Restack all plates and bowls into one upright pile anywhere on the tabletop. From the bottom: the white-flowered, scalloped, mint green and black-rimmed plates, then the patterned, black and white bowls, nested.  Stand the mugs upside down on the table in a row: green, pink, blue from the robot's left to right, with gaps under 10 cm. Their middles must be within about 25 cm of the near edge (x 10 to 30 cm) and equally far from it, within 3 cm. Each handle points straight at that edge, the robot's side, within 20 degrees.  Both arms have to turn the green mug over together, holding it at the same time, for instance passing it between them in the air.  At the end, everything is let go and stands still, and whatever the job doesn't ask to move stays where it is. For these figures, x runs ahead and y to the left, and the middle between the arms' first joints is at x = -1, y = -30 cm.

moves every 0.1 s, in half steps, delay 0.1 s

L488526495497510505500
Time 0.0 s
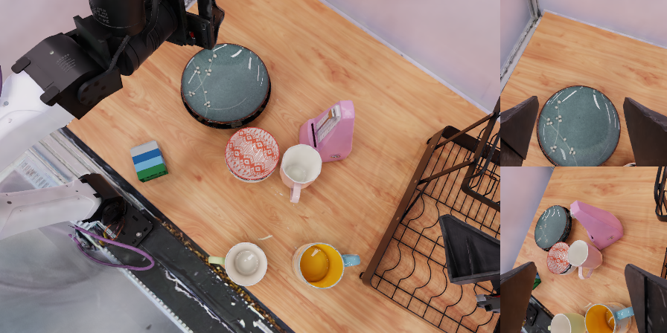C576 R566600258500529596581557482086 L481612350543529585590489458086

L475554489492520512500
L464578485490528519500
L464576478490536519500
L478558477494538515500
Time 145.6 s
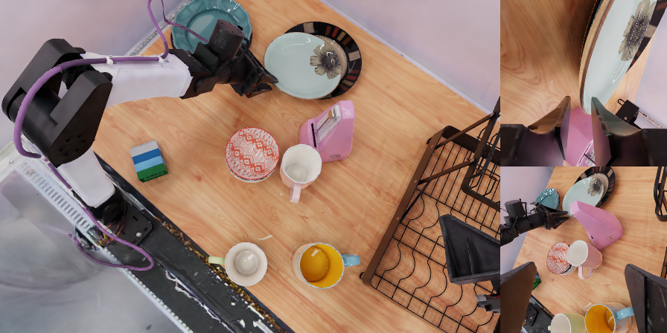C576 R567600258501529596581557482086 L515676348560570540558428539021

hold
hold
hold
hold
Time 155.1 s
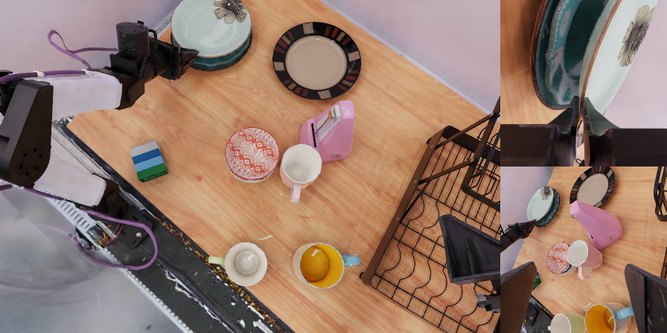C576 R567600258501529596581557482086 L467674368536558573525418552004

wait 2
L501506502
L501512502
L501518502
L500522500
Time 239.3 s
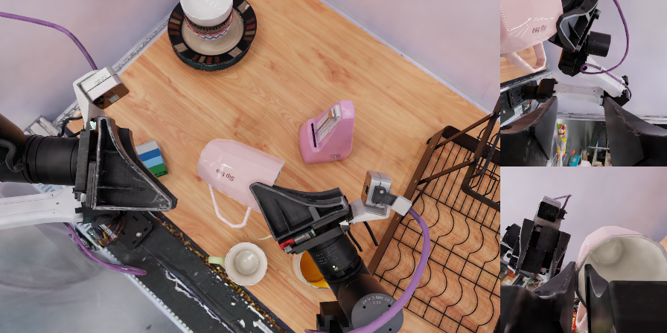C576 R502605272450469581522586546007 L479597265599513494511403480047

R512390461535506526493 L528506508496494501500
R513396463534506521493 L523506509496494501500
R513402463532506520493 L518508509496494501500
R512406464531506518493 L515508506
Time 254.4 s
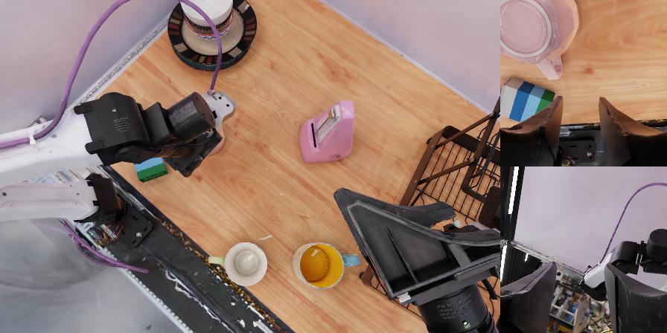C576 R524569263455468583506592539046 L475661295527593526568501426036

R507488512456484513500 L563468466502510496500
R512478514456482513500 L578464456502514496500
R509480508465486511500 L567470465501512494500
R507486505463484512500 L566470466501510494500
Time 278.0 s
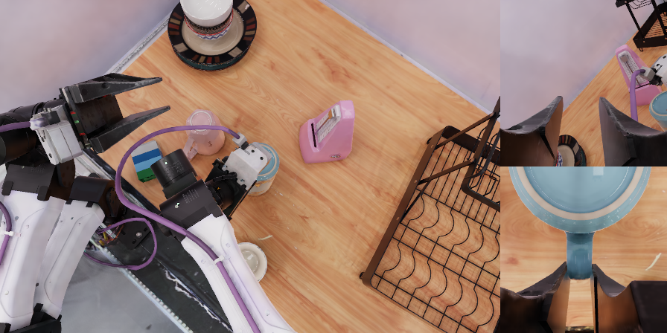C576 R492671282540580544576497436017 L471605303598481510520559421036

R494522492494498505490
R494520492494498505490
R491518489494498505490
R491518489494498505530
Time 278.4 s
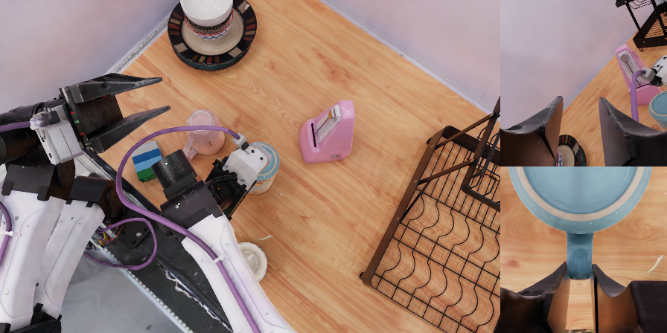C576 R492671282540580545576498436017 L471605303598481510520559421036

R491518489494498505530
R494516490494498505528
R494512492494498505500
R492506494495498507500
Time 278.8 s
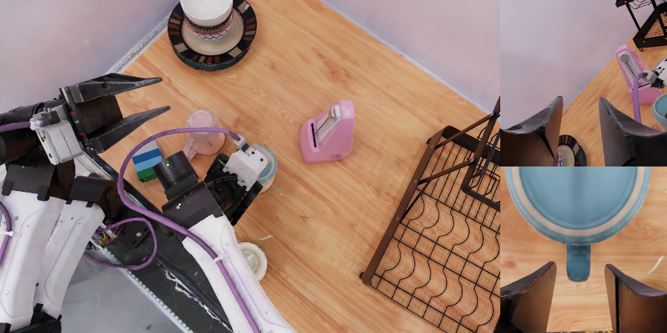C576 R492673281540581544577497436046 L471605303598481510520559421036

R493504495495498504500
R495502497
hold
hold
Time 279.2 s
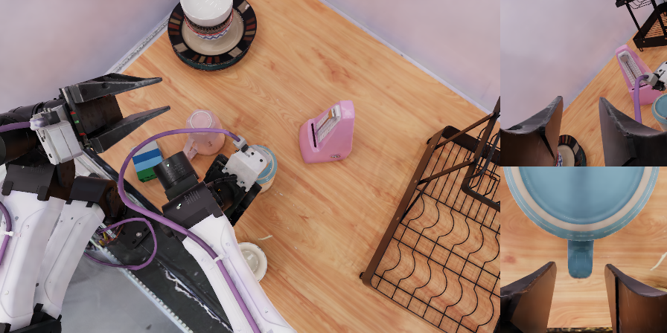C576 R491673281538582543577498436046 L471605303598481510520559421036

hold
hold
R498470494 L498490486487502506511
R494440490 L500478472474506509511
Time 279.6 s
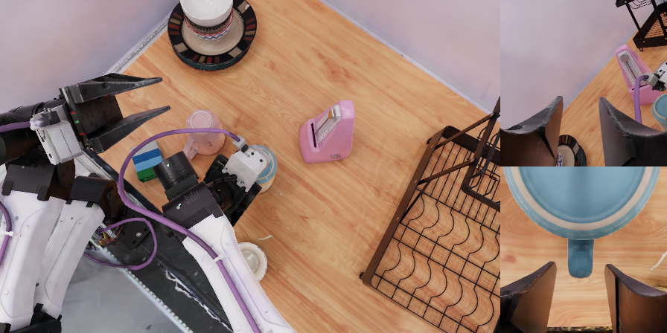C576 R491673281538582543577498436046 L471605303598482510519558421038

R494438492 L498478470474506509509
R496426483500498500489 L500488472465508511500
R500426466497496500489 L502504477456508513500
R499422459497496500492 L501502476455508514500
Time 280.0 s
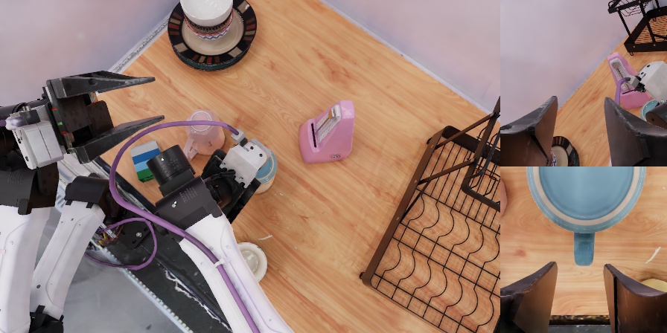C576 R491665280538583542577497436036 L471598297599487509515551415047

R509424443497488505500 L501498476456508513500
R519434426494482508500 L502506480455510514500
R534452409489476509500 L502510483452510514500
R528470430491478508500 L503512487461508512500
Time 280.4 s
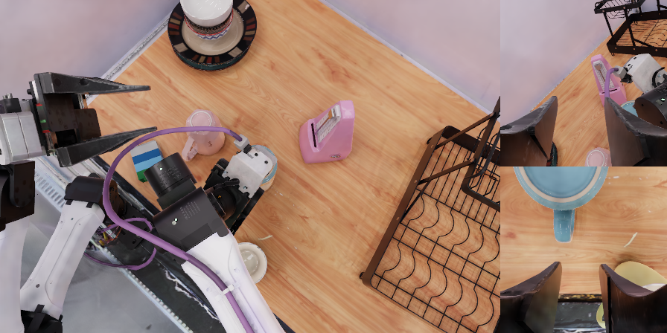C576 R493657272535584541579497439036 L470594293599492508511541409047

R526482437491476508500 L503508485462508511500
R524488438489474509500 L502506480462510511500
R532490426486472509500 L504498476461512512500
R528484443491476508500 L502502483465510511500
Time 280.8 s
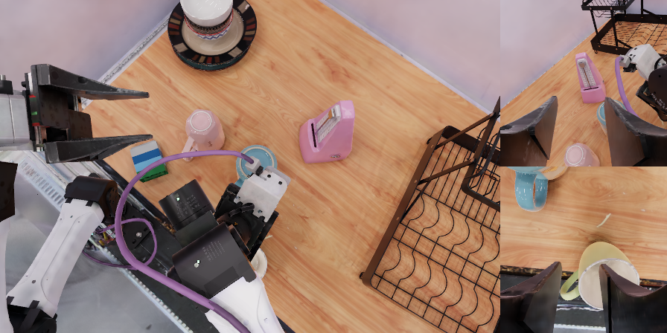C576 R498654258527589538586495449036 L470591289600498507507526404047

R526480444493476511500 L502504480464510510500
R527488439492474509500 L503506479462510511500
R534496422486470509500 L503498472461512512500
R527494441491476508500 L503498479469510510500
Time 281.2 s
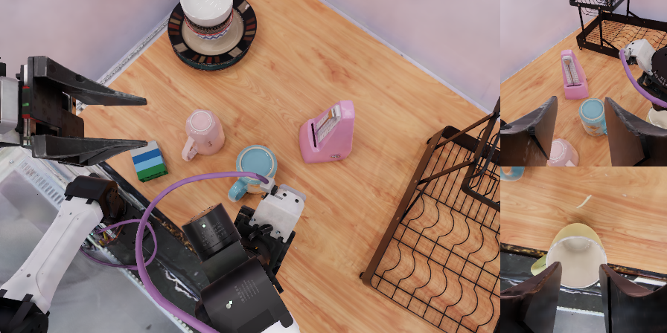C576 R503651248520591536591497458036 L470589285600503502502513401047

R515520462494480508500 L503498479461508512500
R508554475494486505500 L504498476453508516500
R503560485493488501500 L506486466447512518500
R497538500498492501500 L507484465443512519500
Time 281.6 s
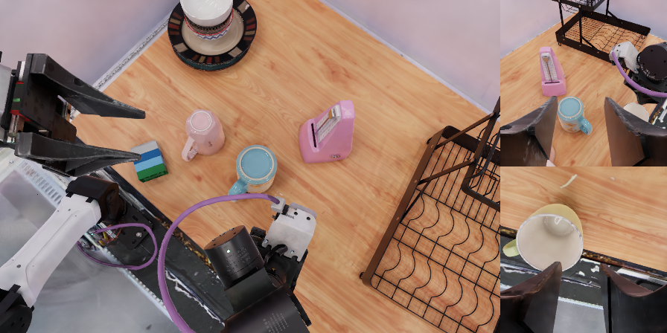C576 R507656240516594532593496465036 L470585280600507496496498400047

R492506515507494505500 L508490470437510521500
R492500515507496505500 L510492471435508523500
R495502509504496502500 L512488474438506523500
R497502505 L515486474438506523500
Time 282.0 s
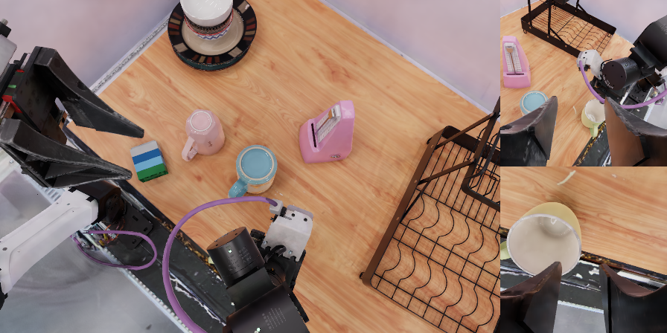C576 R506657242514593533594498466036 L471581274598514485489473404047

R498502504 L518486477438506523500
L519484479438506523500
L523484481440506522500
L525484479440506522500
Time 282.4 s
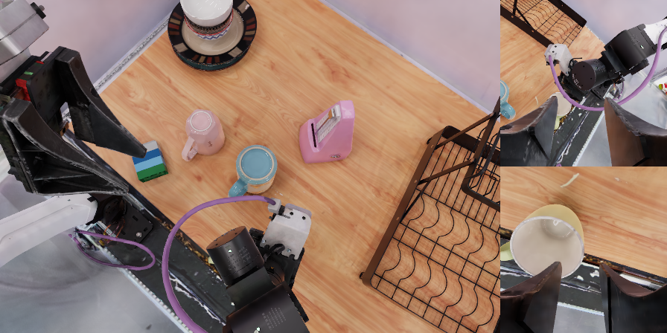C576 R506657242514593534594498467036 L473578269595518475488447416047

L526484481441508520500
L527480483443508519500
L530476486444508518500
L533474483446510516500
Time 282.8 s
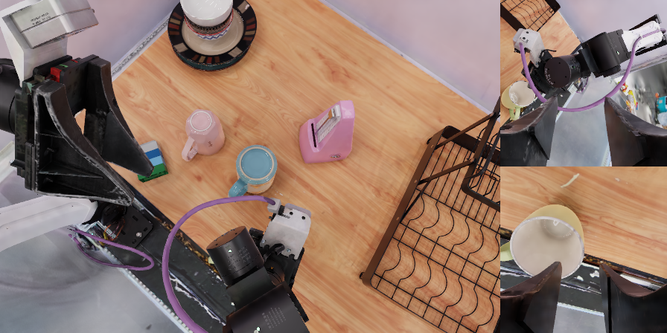C576 R506657242514593535594498467036 L476577266592521466492425435047

L533472483446510514500
L533470483448512512500
L531470484451512510500
L530478486455512509500
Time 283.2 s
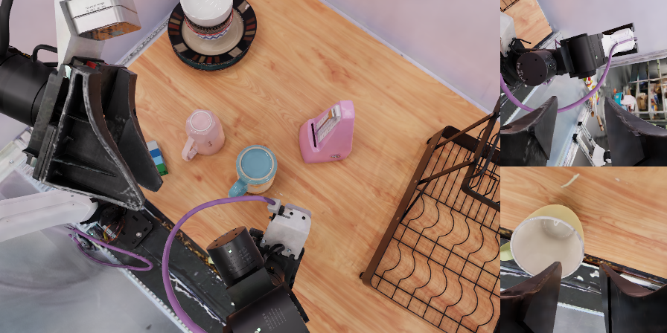C576 R506657242514593535594498467036 L480574263589519458497411455047

L528484487460514508500
L522488489471512506500
L519486489474512503500
L519488489474512503500
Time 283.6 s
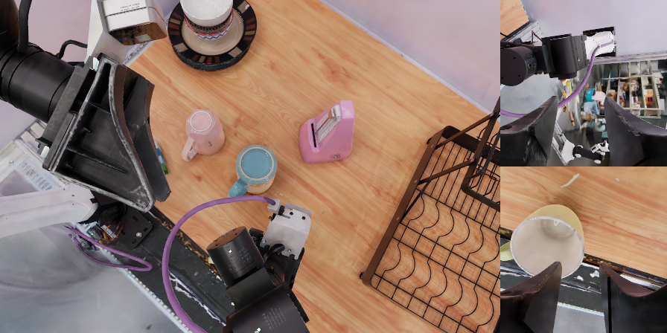C576 R506657242514593535594498467036 L482572262587516453501405470047

L520490486473512505500
L518492487473512505500
L514492491480512501500
L510494494489510499500
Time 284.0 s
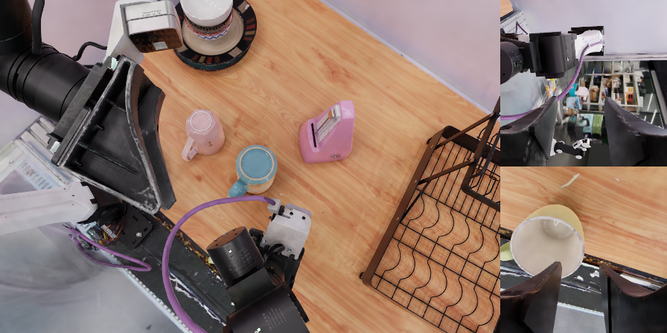C576 R506657242514593535594498467036 L484571260585513450504402481047

L507496496493508498500
L506500495497508497500
L505500496497508497500
L506502498499508496500
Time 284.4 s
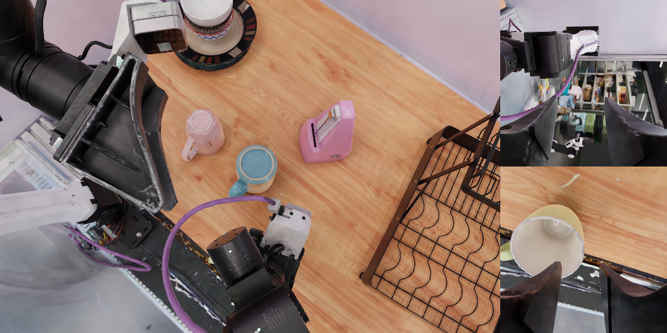C576 R506657242514593535594498467036 L484570260585512449504401483047

L506502498497508497500
L504502499
hold
hold
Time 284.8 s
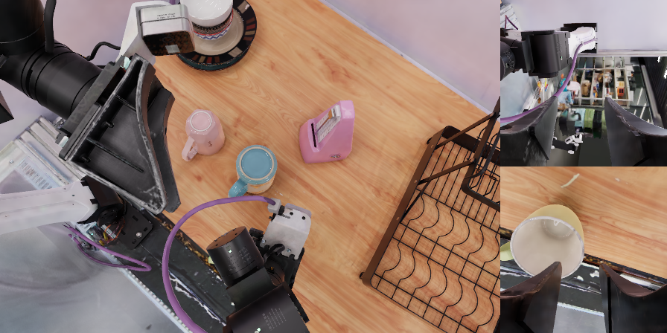C576 R506657242514593535594498467036 L485570260583510446502401485047

hold
hold
hold
hold
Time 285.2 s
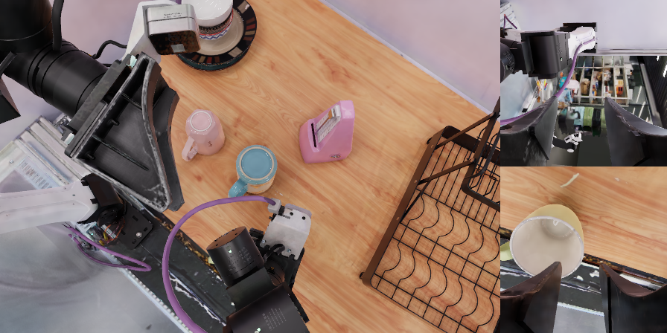C576 R506657242514593534594498467036 L486570260583510445502401485047

R500518500
R501536502
R500550503
R496552511
R491550518507500505500
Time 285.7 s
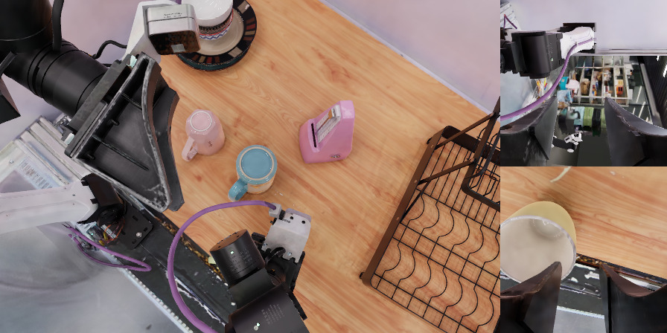C576 R507664240516594531594495467036 L486570260583510445502401485047

R491552520508500506500
R490536522508500506500
R490520522507500505500
R490506519505500503500
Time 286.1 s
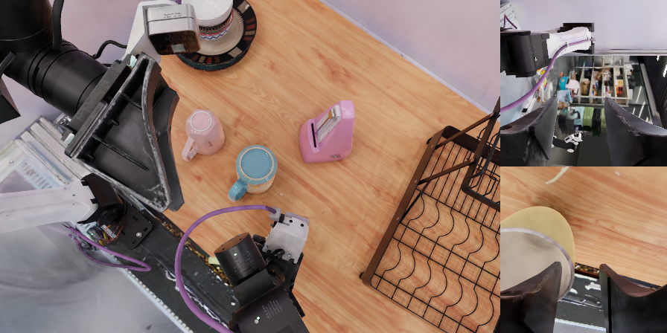C576 R507670240514593533594497467036 L486570260583510445502401485047

R491504518
R493504514
R493504514
R495504512501500502464
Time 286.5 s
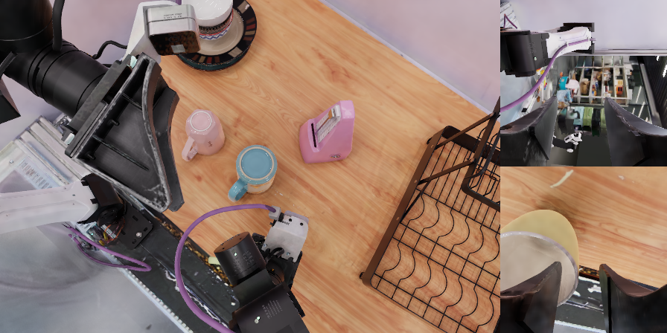C576 R506669241513593534594498467036 L486571260583511445503401485047

R496504508501500502464
R498502507501500502475
R501500502500500497495
R501500502502502499495
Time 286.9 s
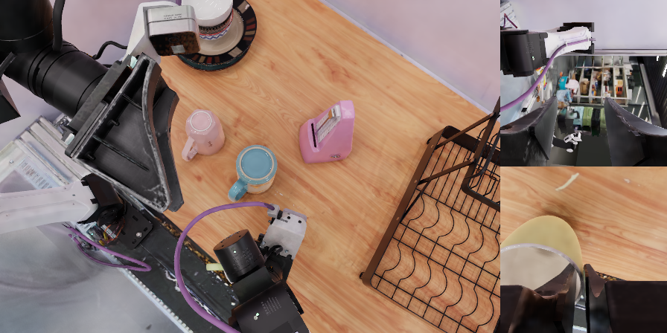C576 R506670242512593534594499467006 L486571260583511445503401485047

R501500502502502499495
R503470503515500503495
R501442504529500507495
R508418509545498510495
R511394517557498515495
R513390528565498516495
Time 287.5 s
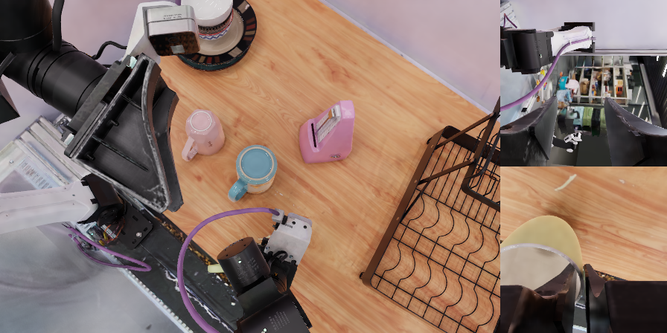C576 R508664241510589544594506467006 L486571260583511445503401485047

R515398537565496516495
R522408542565496516495
R523410546565496516495
R525402552569496518495
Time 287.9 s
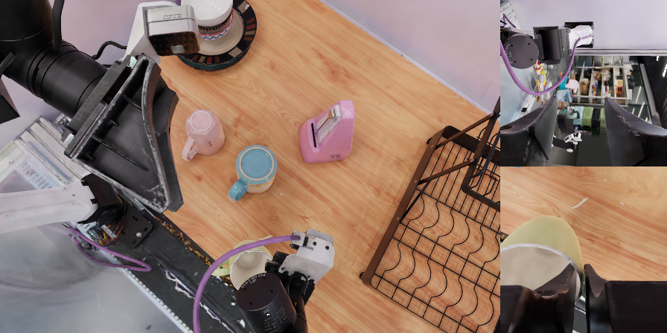C576 R510654242504578562594518472006 L486571260583511445503401485047

R518392556572496518495
R513386557576494520495
R509382558576492522495
R508376556577490524495
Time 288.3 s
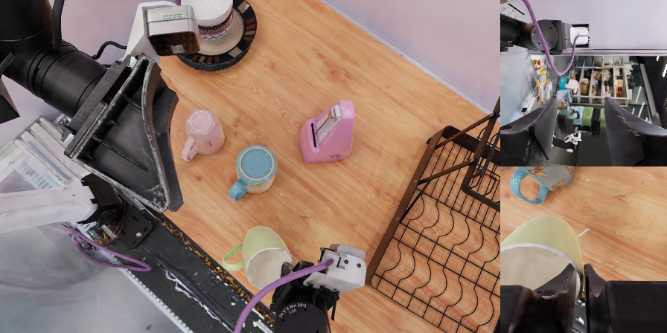C576 R517646246501559580593529477006 L486571260583511445503401485047

R506370555580490524495
R502362553583488525495
R503354550585486523495
R503348547587484523495 L516518510498500507500
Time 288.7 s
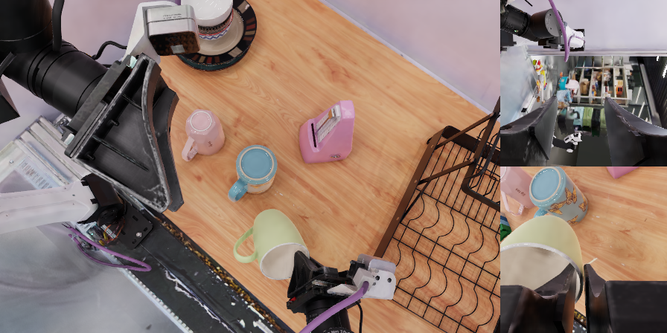C576 R522639251497540592590540485006 L486571260583511445503401485047

R503340544589484522495 L531534518493500514500
R493356532577484517495 L531534518493500514500
R491354526575484515495 L542546525490500519500
R490350522577484514495 L551554530485500523500
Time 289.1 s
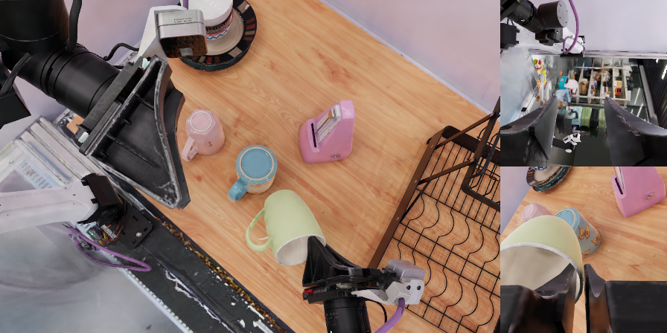C576 R526631256496520598587549494006 L489574262583513445508401487047

R494356518574486514495 L551554530485500523500
R499358514572488515495 L551556527485500523500
R498360510570488515495 L543544524490500519500
R495368507567488515495 L538538520490502516500
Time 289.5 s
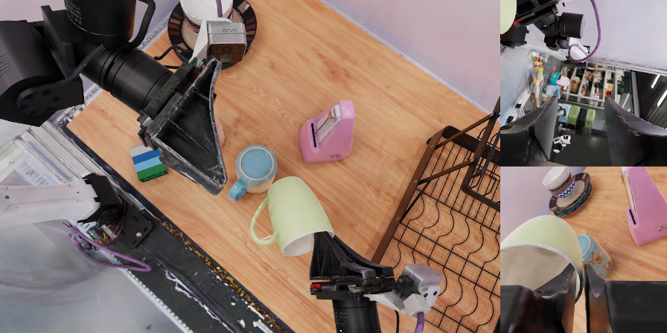C576 R528624260494501600585552505006 L497584267581520445520402495047

R493374501563488513495 L534534516492502515500
R489384496556488511495 L523526509493502511500
R491384492555488509495 L518520506495502509500
R492386491552490509495 L515518503494502508500
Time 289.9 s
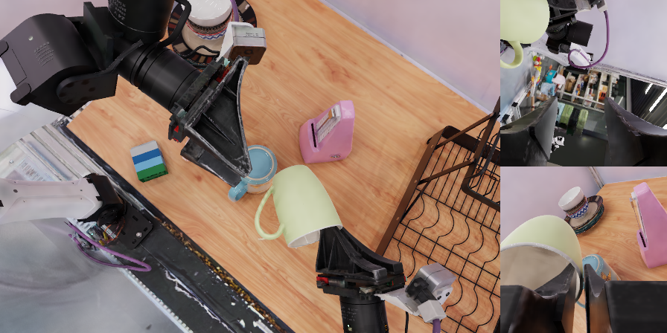C576 R529619262492489599584554512006 L501588270580523445526403498047

R494392490552490509495 L517518504494502508500
R495396488549490509495 L517518504494502508500
R494400487549490509495 L515516503494502508500
R494400484548492507495 L515516503494504508500
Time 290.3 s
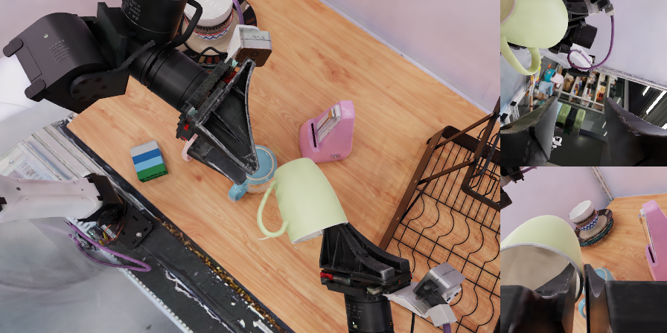C576 R530615264491481598582554518006 L503590271580524444529404500047

R493402482548492507495 L515516503494504508500
R491408479544492505495 L511512501495504507500
R491414476538492505495 L506506498
R489420475535492505495 L501500494
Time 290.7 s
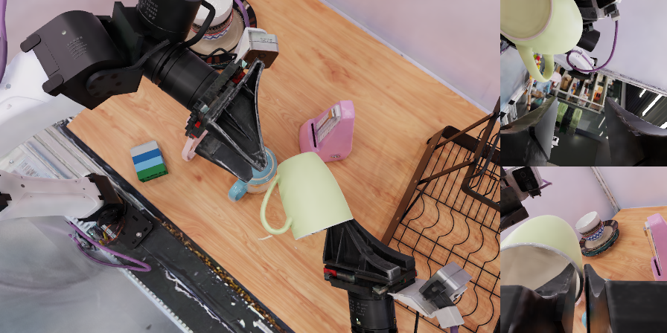C576 R531612265491474596581554522006 L505593272579526444532405502047

R489424475532492504495 L499496493
R491428476531494503495 L501496494
R491430476531494503495 L501496494
R492434478528494503495 L500494497
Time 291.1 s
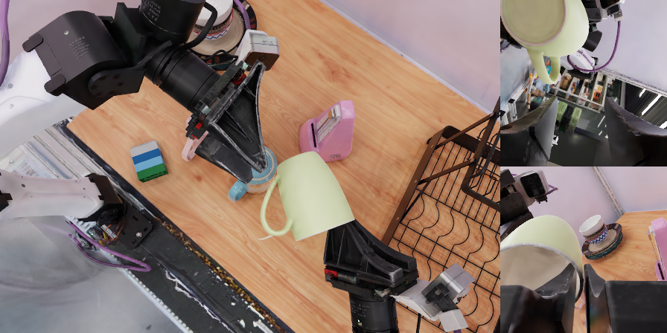C576 R530610264490471595580555524006 L505593272578526443533406502047

R493442480524496501495 L499492498
R496452483520498499495 L497490497
R497462487517500499495 L497490497
R499476493512500498495 L497494497
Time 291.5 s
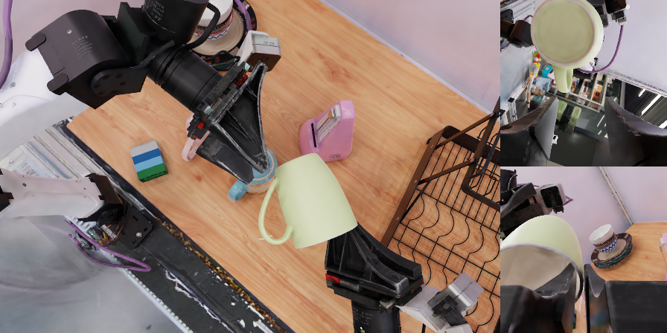C576 R529604262489464593579553530006 L505593272578526443534406502047

R500490497 L497496497
L497496497
R501508504 L499496498
R501508504 L497496497
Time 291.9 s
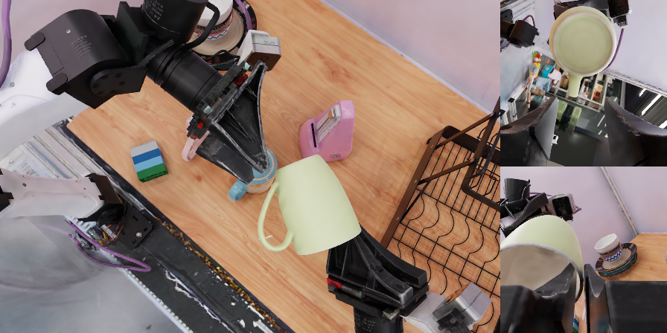C576 R529601261488459590579551533006 L505593272578526443533406502047

R501510504 L499496498
R501508504
R501508504
R501508504
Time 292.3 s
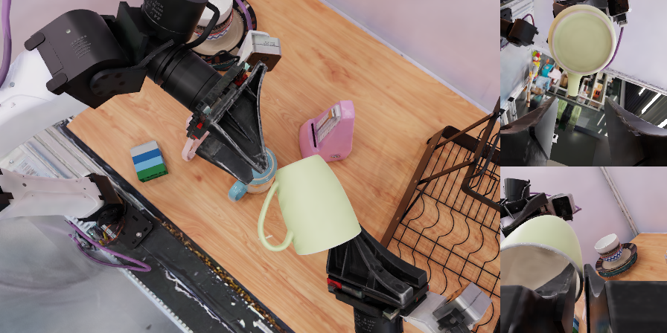C576 R529601261488459591579551533006 L505592272577526442533406502047

R501508504
R501508504
R503506503
R503504503
hold
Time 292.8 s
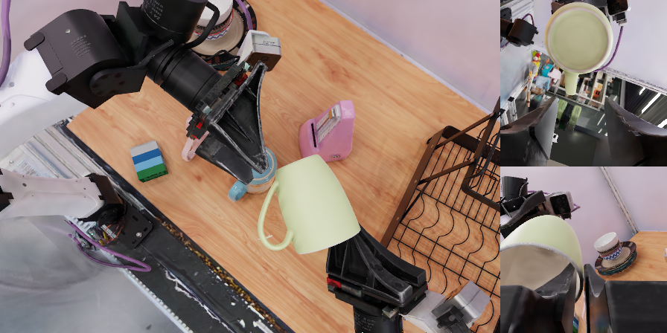C576 R529602261488460591579552533006 L505592272578526442533406502047

hold
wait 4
L497510487507498486500
L497520474514498473500
L499526459515498472500
